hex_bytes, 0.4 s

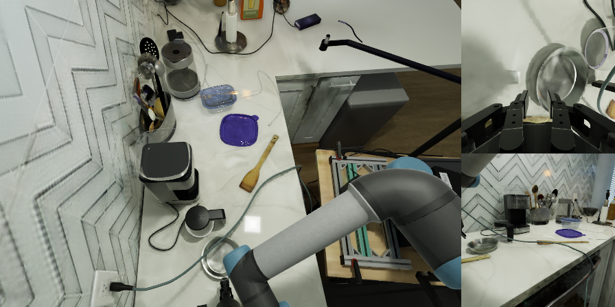R -7 887 -11, -8 86 51, -13 -52 85, 26. Camera 962, 1 89 46, 100 -1 0

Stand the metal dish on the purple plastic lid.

7FE801853800800800B15
